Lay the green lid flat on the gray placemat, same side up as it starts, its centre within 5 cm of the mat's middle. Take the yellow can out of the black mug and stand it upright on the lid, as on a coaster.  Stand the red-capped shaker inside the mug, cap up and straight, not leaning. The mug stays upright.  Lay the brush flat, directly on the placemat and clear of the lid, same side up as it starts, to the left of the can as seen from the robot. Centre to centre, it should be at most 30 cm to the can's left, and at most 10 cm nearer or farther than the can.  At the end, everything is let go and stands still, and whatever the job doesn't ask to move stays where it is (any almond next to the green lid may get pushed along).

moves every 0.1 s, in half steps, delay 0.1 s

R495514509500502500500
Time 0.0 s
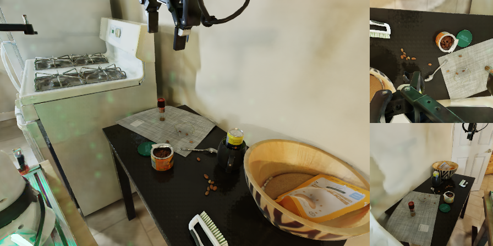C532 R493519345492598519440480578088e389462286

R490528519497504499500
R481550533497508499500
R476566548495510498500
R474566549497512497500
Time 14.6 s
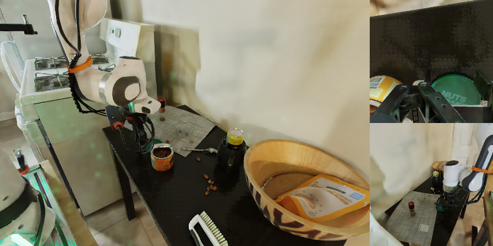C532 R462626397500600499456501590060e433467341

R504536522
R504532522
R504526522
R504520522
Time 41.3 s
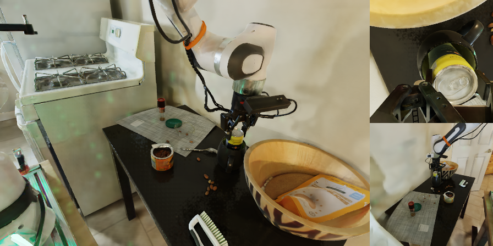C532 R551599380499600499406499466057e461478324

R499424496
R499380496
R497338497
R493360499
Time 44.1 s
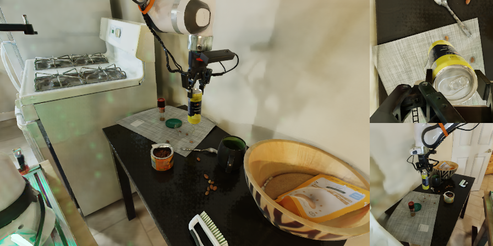C532 R514579423499600498425498434057e446471335

R462500567504486499490
R457502575502484499490
R467498563502488499490
R467498569503488501490
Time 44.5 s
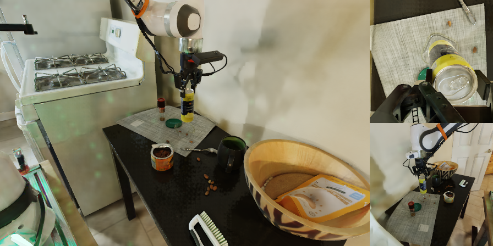C532 R507582430500600498429499429057e446472338

R467496573503486501490
R462500584503484501490
R472496569503488501490
R470500570503488501490
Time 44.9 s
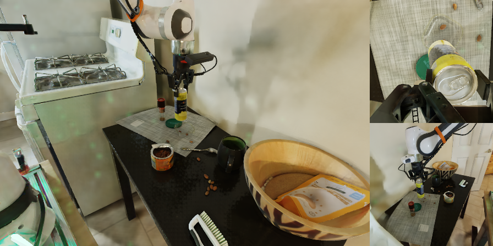C532 R500585439500600498435498424057e447474342

R475502566503488501490
R476502565504488500490
R478500563504490500490
R485496553504494500490
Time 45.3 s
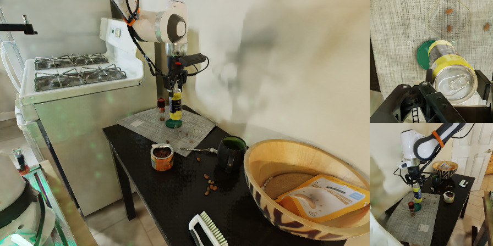C532 R494589446500600498440499420057e448477346

R495498541
R504500531
R508500525
R509500522502498499490
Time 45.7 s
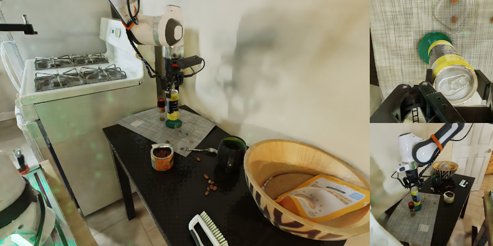C532 R493592449500600499441499419057e449479348

R509498522
R509498522
R509498522
R509494522
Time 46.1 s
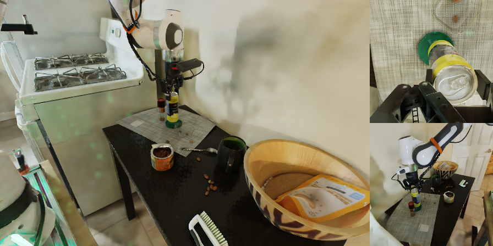C532 R492595449500600498441499419057e450480349

R510488520
R512482519
R514480518
R514478518
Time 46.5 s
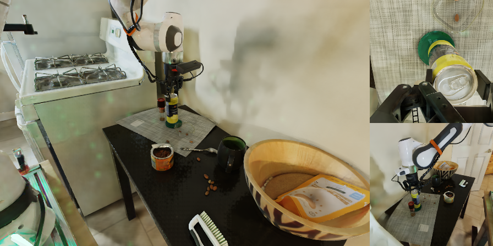C532 R492596449499600498441498419057e450481349

R511478517
R510482513
R506488509
R501496502
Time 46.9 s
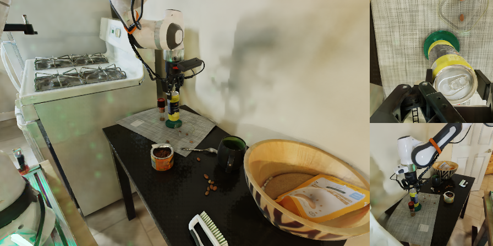C532 R494593452501600501441501419057e450481350

R499500496
R498500494
R498500494
R499498496
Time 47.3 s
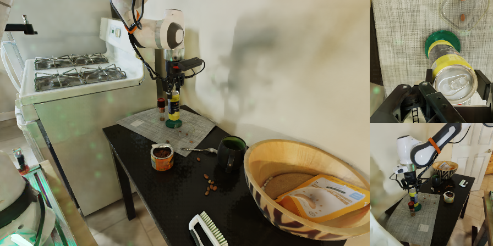C532 R494593452500600500441500419057e450481350

hold
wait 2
R499510498
R499518498
R499526498
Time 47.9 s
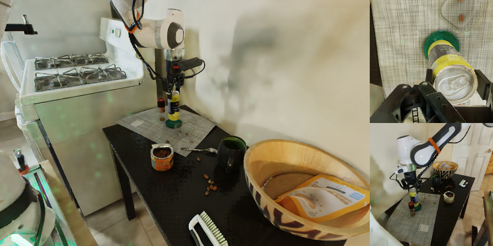C532 R494594451500600499441499419057e450482350

R500528500
R501526502
R503524503
R504524505
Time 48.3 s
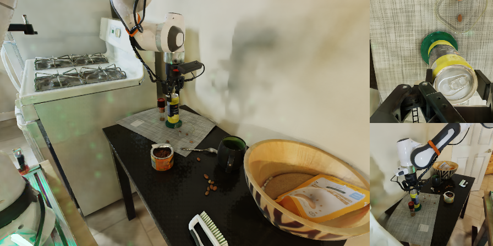C532 R493598450499600497441497419057e451483351

R505522507
R506518509
R504512509
R504508509506500498530
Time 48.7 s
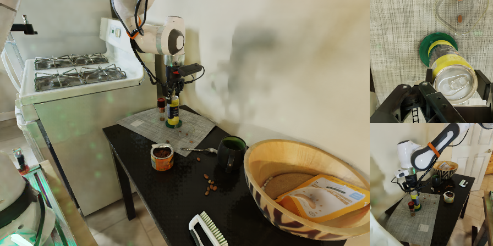C532 R493599450499600497441497419057e452484351

R504508509506500498530
R504508509506500498530
R503508503504500499523
R500510500502500499514
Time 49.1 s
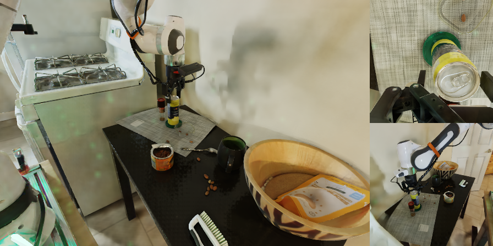C532 R494599452500600499441499419083e452484351

R499510496500500500505
R498510494
R498506494
R498502494
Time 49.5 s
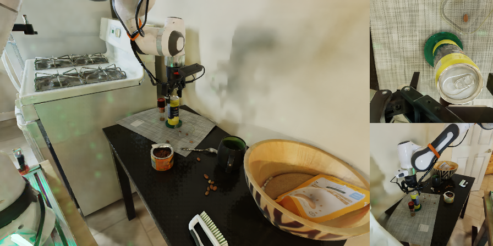C532 R494600452500600500442499419088e452484352

R499500496
hold
hold
R499496498
R499496498
R499496498
R499496498
R499496498
R499496498
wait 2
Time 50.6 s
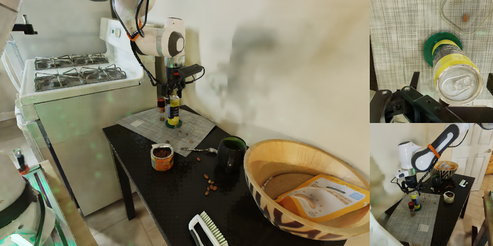C532 R494600452500600500441499419088e452484352

hold
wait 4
R491478504
R481456507
R456452520
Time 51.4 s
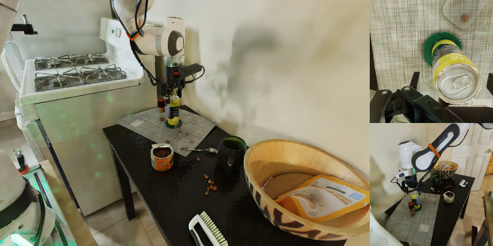C532 R493597453501600500442501419088e450483351

R438456523
R429470522
R432480518
R452490508495502504500
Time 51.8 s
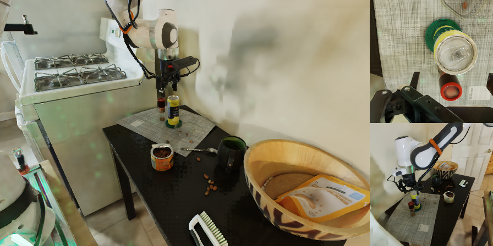C532 R486593456502600501442502419088e448481351

R461496505496502506500
R467498504496502506500
R469500504498502505500
R468498506
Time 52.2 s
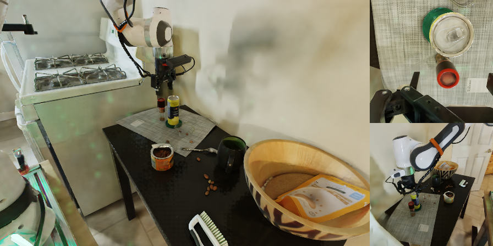C532 R482593458502600501442502419088e446480352

R468498506
R469498508
R471498507
R473498507
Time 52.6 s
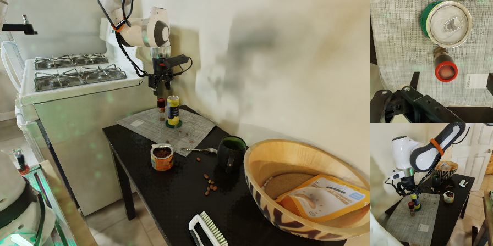C532 R478593459502600501441501419088e445480353

R480498504
R484498502
R487498501
R489498500
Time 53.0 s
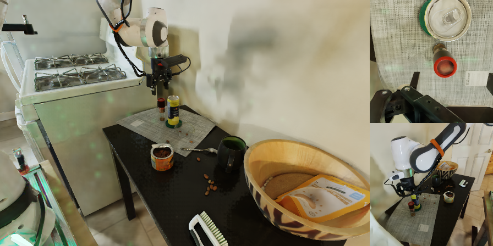C532 R477593459501600501441501419088e445480353

R489498500
R489498500
R489498500
R491498499
R495498498
hold
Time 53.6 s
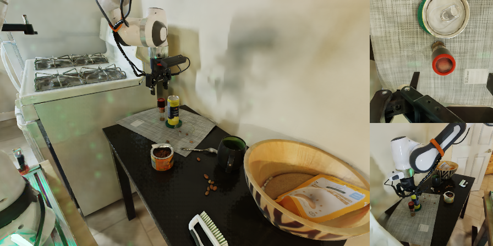C532 R476593459500600500441500419088e445480353

hold
hold
hold
hold
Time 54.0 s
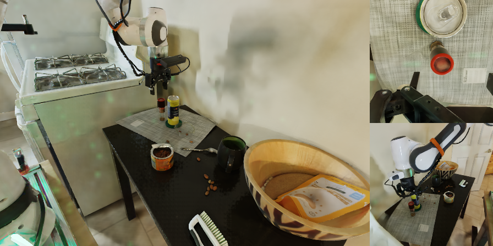C532 R476593459500600500441500420088e445480353

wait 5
R510522509500498500477
R517544515500498500477
R517562517500498500480
R518576519500498500490
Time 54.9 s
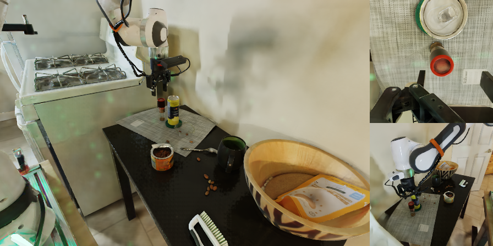C532 R477595459499600499441498419065e446481354

R515572522
R514564525
R513544523504498494500
R513528523504498494500
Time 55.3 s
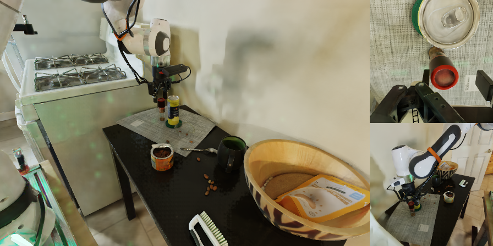C532 R477603459497600497441496419064e448485357

R513516521504498494460
R514512520504500494460
R514514518504500494460
R513516516504500494460
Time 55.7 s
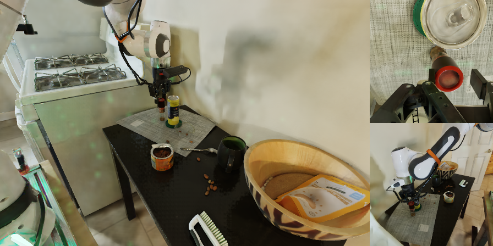C532 R477604460498600498441497419040e448486357

R510516513505500496460
R506516510503500497461
R505516507501502497461
R504516505502502499461
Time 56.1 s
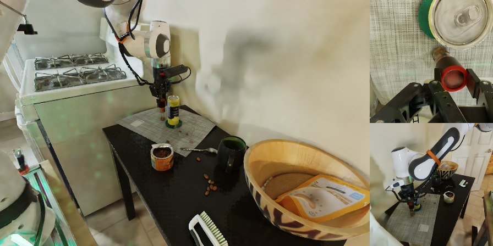C532 R478604461499600499442499418038e448486358

R504494505
R503472503
R501430504
R500388500
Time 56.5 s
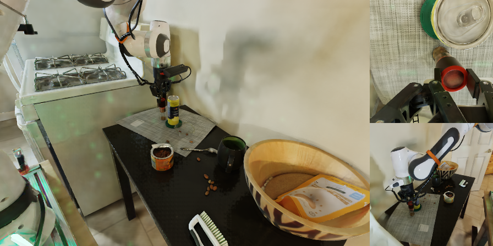C532 R480601463501600500442501419038e447485357

R495350493
R488328485
R484320481
R482324477496498506490
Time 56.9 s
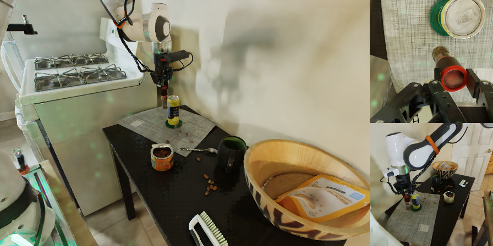C532 R481582464503600501441502420038e444481354

R498340458496500506490
R514354443497502508490
R532402423497506508490
R541442413497506510490
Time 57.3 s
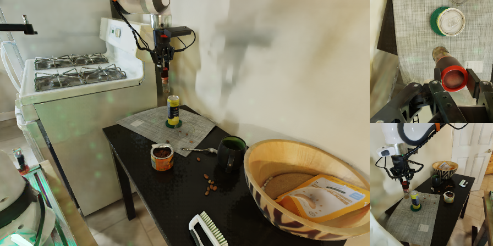C532 R484561461504600501439503421038e440475349

R544476405497508508490
R523494422497504508490
R519500419497504508490
R519500417499504507490
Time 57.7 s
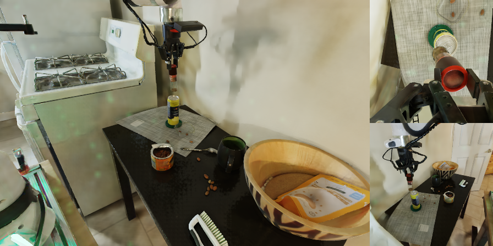C532 R494560451502600500435501424038e440472344

R529500411500506504490
R520496425501504504490
R522498425501506504490
R525500421501506504490
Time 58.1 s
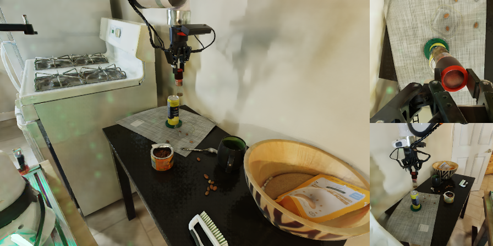C532 R501561443502600499432500426038e441471341

R532502414501508504490
R519500430501504504490
R521500429504506505490
R522500427504506505490
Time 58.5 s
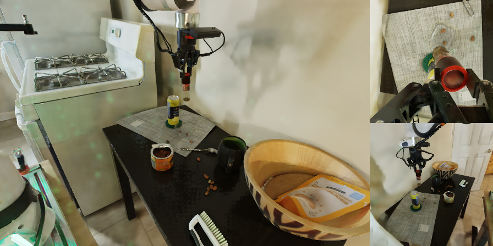C532 R508563434501600498429500429038e441469338

R531502416503508503490
R518498432503504503490
R519500430503506503490
R521500429503506503490
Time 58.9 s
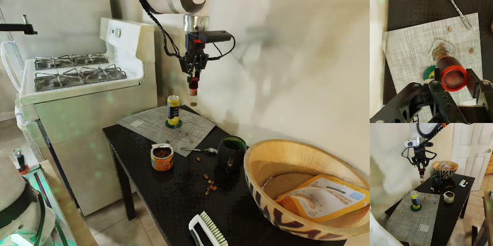C532 R516565425502600498426500432038e441469336

R530502419504508505490
R519500434504506505490
R521500434504506505490
R523500433503506503490
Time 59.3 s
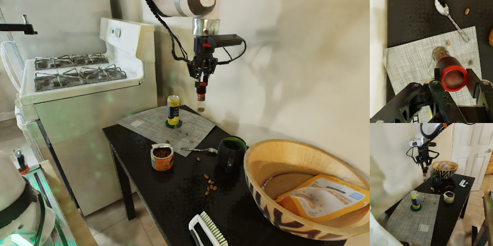C532 R523566416501600498423500436038e442468333

R531502425503506503490
R519500439504504505490
R520500436506506504490
R524502435506506504490
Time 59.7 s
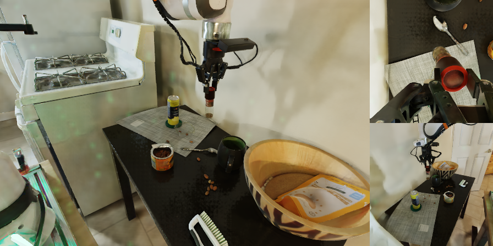C532 R532568406501600497421500439038e444468331

R531504427506508504490
R520502442504506505490
R522504442506506504490
R526506442506506504490
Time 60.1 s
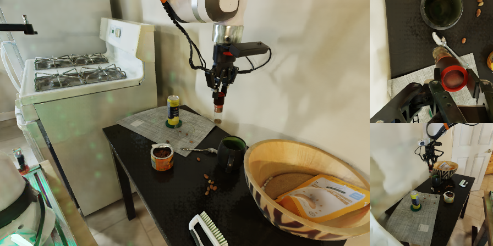C532 R538569398502600497418500442038e445468329

R535510437506508504490
R525508449506506504490
R523508454506506504490
R520504464507504506490
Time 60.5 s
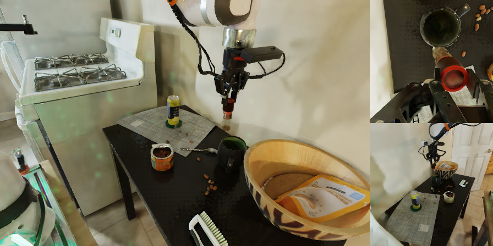C532 R544571389502600497416500446038e447469328

R519502467507504506490
R519500471507504506490
R516500476506502504490
R511498485508502503490
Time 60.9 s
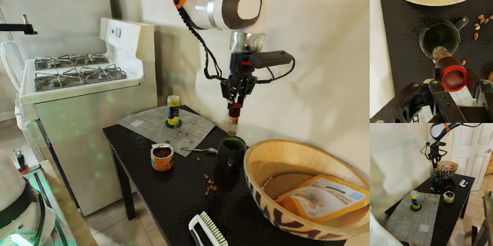C532 R549572383502600496415500448038e449470327

R506496489508500503490
R505496491508500503490
R504496490507502506490
R506496489507502506490
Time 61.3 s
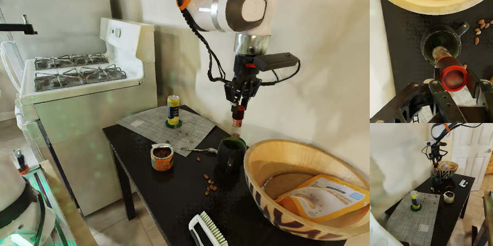C532 R551572381502600497414500449038e450470327

R506496489507502506490
R503496492507500506490
R499494496507500506490
R494492500507500506490
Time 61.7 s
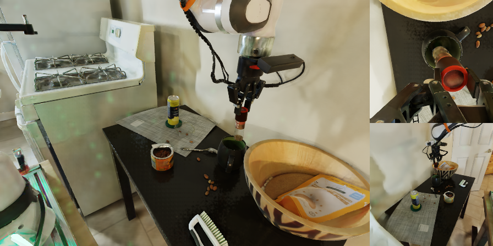C532 R552573379502600497414500450038e450471326

R492492501507500506490
R490492502507498506490
R490492502507498506490
R491492499506500504490
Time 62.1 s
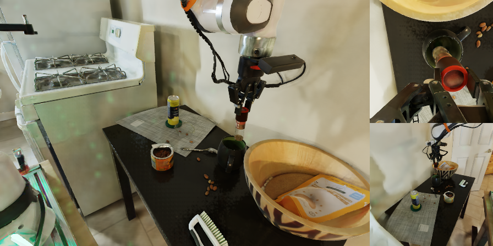C532 R552573380501600499414500449038e451471326

R491492499
R491494499
R491494499
R491494499
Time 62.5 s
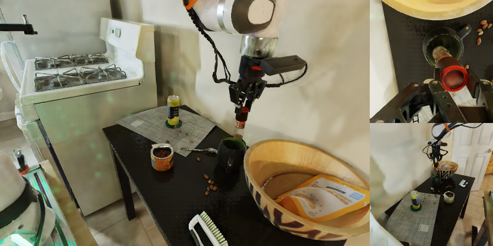C532 R552573380500600500414500450038e451471326

R493494499
R495496498
R497500497
R497502497
